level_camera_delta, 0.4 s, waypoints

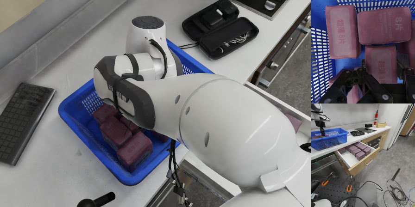R -96 774 390, -17 97 -18, -68 2 74, 52. Camera 851, -4 87 50, 100 4 0

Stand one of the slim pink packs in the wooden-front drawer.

R509427504502499501459
